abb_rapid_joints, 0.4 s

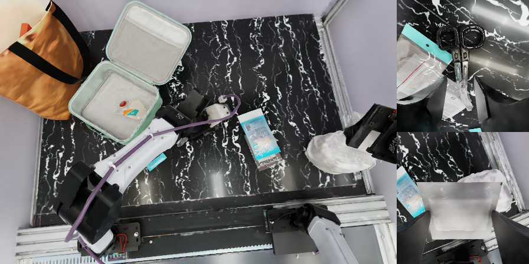R joints -26 58 73 -64 -1 -1, 215 -403 272, 61 -26 -75, -40 -92 0, 85. L joints -42 119 85 -34 12 26, 323 -5 39, 14 -39 -91, -94 -34 0, 38. Camera 146 3 768, 22 -2 -97, -9 -100 0
T_ROB_R: MoveAbsJ [-25.7,58.3,73.4,-64.1,-1.3,-1.5], vmax, fine, tool0;
T_ROB_R: g_MoveTo 85.3;
T_ROB_L: MoveAbsJ [-42.5,118.9,85.3,-34.2,11.6,25.8], vmax, fine, tool0;
T_ROB_L: g_MoveTo 38.4;

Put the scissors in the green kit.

T_ROB_R: g_MoveTo 78.9;
T_ROB_L: MoveAbsJ [-42.6,122.2,83.1,-30.2,11.8,25.7], vmax, fine, tool0;
T_ROB_L: g_MoveTo 38.7;
